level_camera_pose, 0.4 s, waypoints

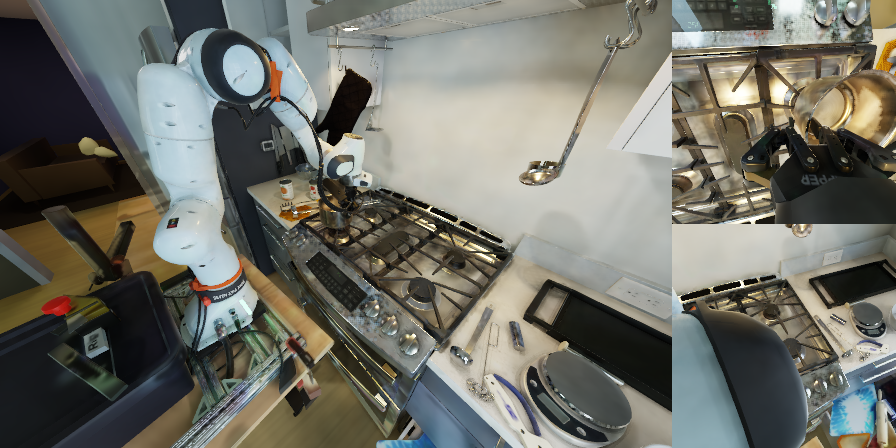R 27 513 799, -8 99 12, -54 -14 83, 36. Camera 639, -2 58 82, 100 3 0
R507628450492599512446486583036

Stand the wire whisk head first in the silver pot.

R506627449492599511446486583036
